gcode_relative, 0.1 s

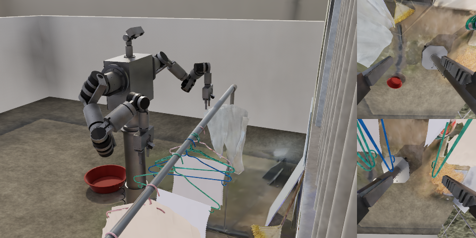R 287 -444 1391, -3 -1 -100, 0 -100 1, 78. L 384 440 1408, 3 -1 -100, 0 -100 1, 78. Camera 930 -1742 2125, -31 89 -34, 94 33 0

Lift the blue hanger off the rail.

T1 G91 G1 X1.7 Y2.1 Z0.1 A-0.1 B0.0 C-5.8 S38.2
T2 G91 G1 X0.0 Y0.0 Z0.0 A0.0 B0.0 C-0.1 S77.6
